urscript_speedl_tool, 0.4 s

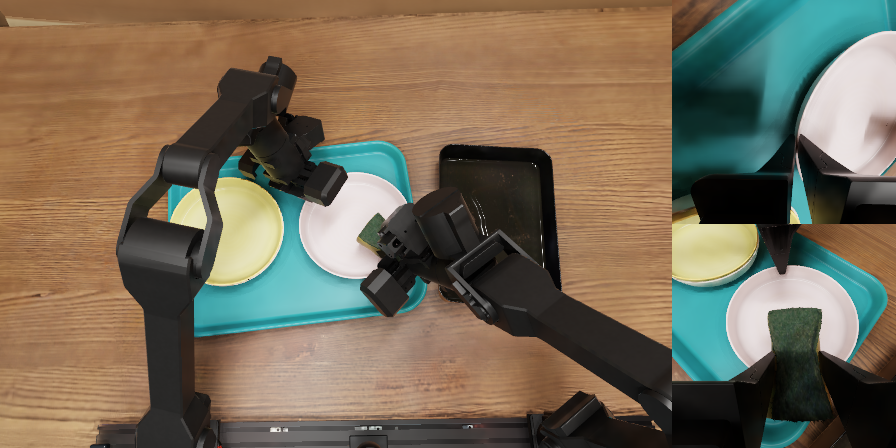R 71 710 213, -45 78 43, 68 -1 73, 37. L -60 760 313, 34 92 -21, 78 -40 -48, 1. Camera 786, -2 94 33, 100 2 0

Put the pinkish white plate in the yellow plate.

speedl(in_tool([-0.082, 0.189, -0.095, -0.62, 0.01, 0.79]), a=5) # right
rq_move(163) # right
speedl(in_tool([0.001, 0.024, -0.066, 0.02, 0.00, -0.03]), a=5) # left
rq_move(255) # left
